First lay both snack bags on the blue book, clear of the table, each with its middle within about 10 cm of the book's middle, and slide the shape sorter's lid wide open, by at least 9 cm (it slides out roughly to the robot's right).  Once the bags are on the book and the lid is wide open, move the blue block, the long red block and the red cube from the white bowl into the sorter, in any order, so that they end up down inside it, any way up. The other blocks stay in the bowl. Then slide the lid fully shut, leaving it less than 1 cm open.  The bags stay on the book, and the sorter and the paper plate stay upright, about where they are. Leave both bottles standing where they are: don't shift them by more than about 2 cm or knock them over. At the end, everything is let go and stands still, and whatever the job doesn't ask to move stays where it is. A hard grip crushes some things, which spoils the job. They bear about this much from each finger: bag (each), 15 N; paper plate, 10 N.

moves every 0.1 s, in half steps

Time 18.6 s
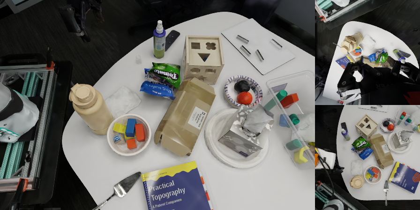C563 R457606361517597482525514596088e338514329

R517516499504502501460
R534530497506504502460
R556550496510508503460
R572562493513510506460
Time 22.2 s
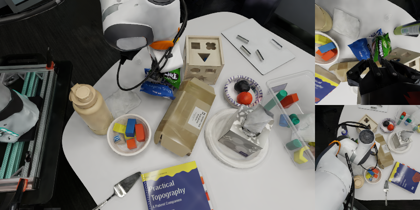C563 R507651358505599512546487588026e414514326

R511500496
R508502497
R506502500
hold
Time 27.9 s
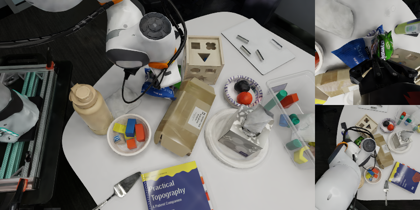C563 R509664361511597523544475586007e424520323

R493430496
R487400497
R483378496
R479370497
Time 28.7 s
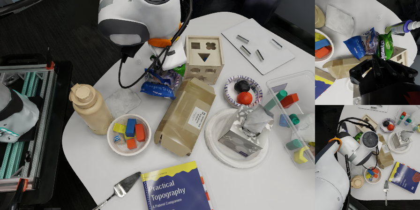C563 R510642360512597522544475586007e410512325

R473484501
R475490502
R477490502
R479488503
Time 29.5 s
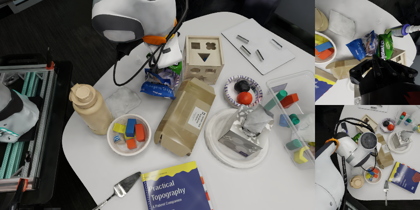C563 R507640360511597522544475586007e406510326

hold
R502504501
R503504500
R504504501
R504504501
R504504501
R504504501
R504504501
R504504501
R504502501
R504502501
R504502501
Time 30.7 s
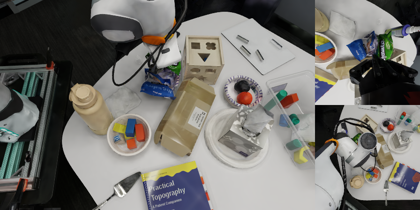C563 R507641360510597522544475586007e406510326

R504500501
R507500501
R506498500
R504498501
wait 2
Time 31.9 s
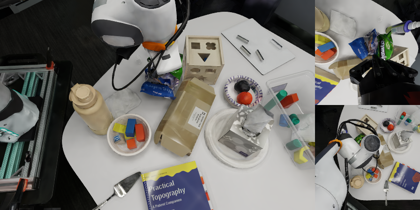C563 R507641355511597523549475584007e406510325

R473502400500522500500
R471498396500522500500
R470494397498524499500
R470492397498524499500
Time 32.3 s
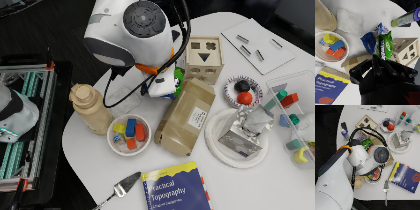C563 R506643340513596523558474577007e405510323

R473490424498518499500
R475492425498518499500
R476492421498518499500
R478494409498522499500
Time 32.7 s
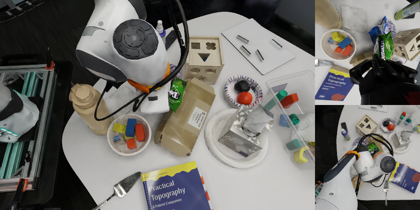C563 R505643328515596522565474571007e403509321

R479494426498518499500
R481494423498518499500
R481496421500520500500
R483496412500522500500
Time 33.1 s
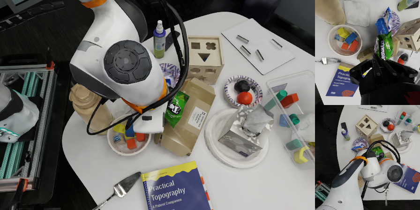C563 R504643318517596521571474565007e402509319

R485496429500516500500
R487496426500518500500
R491498424502520501500
R496498415502522501500
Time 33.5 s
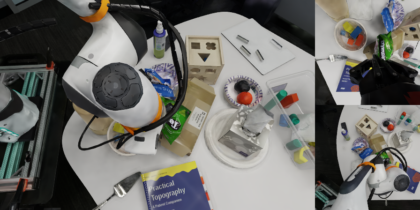C563 R503644306518596519577474559007e402509317

R499500433502518501500
R502502430503520503500
R506504426503520503500
R509504416503524503500
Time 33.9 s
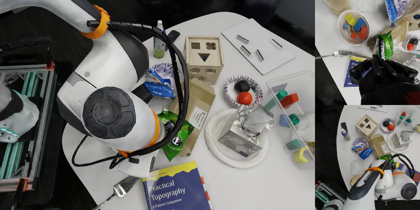C563 R504643292521596517582473551007e403510314

R508504433505520504500
R509506431505522504500
R509506428505524504500
R512504418506526505500
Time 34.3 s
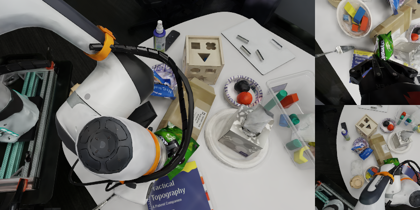C563 R505644281523596515586473542007e406511310

R508504436505520504500
R512504431506520505500
R514504428505522507500
R518504418505526507500
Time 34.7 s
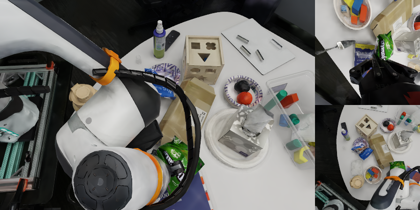C563 R507645269524596514590473534007e408513306

R515504434503520505500
R516506429503520505500
R519506426503522505500
R522506416505526507500
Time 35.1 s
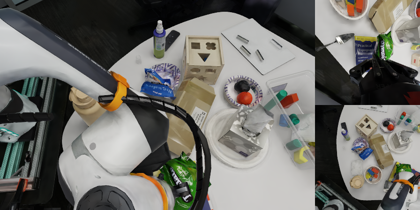C563 R509645260525596513593473526007e411516303

R518504433506520505500
R523508430506520505500
R529510427505522504500
R535512419503524505500
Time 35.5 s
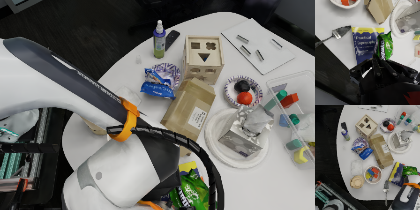C563 R513646247526596511595472516007e416520298

R535528419505524507500
R533542425505522507500
R528546437506518505500
R521550454505514504500
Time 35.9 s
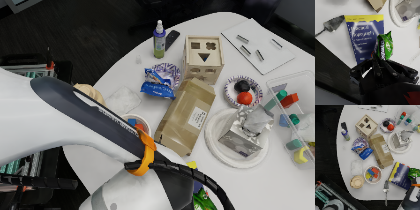C563 R517651237526596510596473507007e421526293

R515548468505512504500
R513540479503510503500
R512532484503510503500
R510522488502508501500
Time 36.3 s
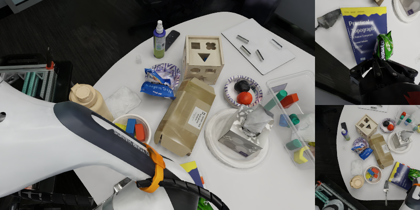C563 R518658234525596510597475505007e425531289

R508516488502508501500
R506514490500508500500
R505514491500508500500
R504516493500508500500
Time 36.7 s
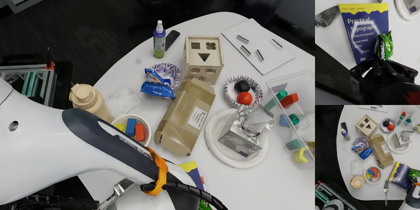C563 R519661234524597510597475505007e426533288

R504516495501506498500
R504512495501506498500
R505506497501506498500
R507500498501506498500
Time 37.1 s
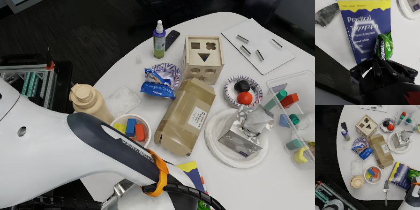C563 R518663233524597510597476504007e427534288

R507496498501506498520
R507494498501506498520
R507496498501506498518
R506496500503506500509
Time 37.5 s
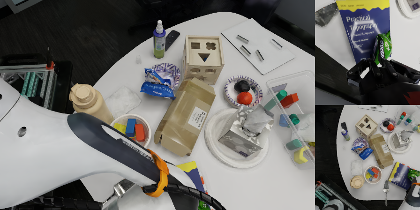C563 R519663233524597509597475503027e427534288

hold
hold
hold
hold
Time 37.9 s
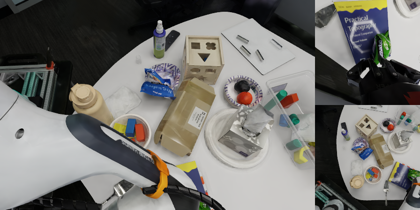C563 R519663233525596510597475501027e427534287

hold
hold
hold
hold
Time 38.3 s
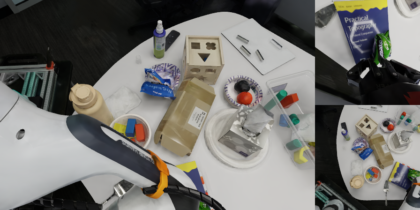C563 R519663233525596510597475501027e427534287

hold
hold
hold
hold
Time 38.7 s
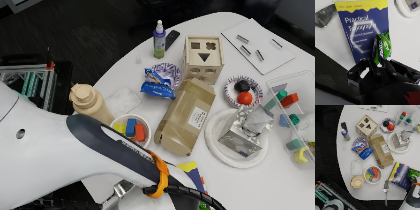C563 R519663233524596510597475501027e427534287

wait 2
R493478496
R487456494
R477422496500498500500
R467392501
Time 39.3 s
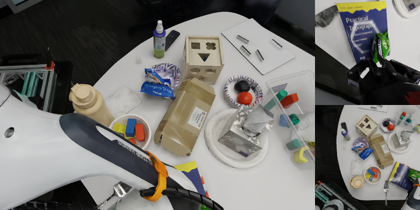C563 R519658232524596510597475502027e425532288

R459386539500484500500
R450392576500472500500
R451426606499464502500
R454458618499460502500
